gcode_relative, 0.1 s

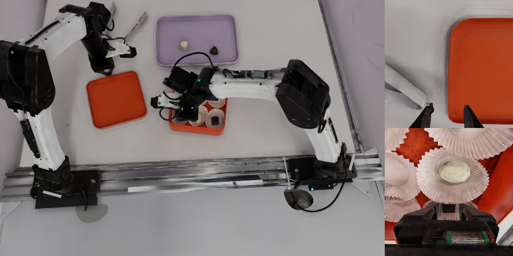R 211 38 23, 3 33 -94, -100 9 0, 34. L 377 280 62, 0 0 -100, -97 -23 0, 32. Camera -151 18 890, 34 -2 -94, -6 -100 0

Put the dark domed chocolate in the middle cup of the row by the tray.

T1 G91 G1 X0.6 Y0.7 Z13.1 A0.5 B-0.3 C-0.1 S33.0
T2 G91 G1 X0.0 Y0.0 Z0.0 A0.0 B0.0 C0.0 S31.5
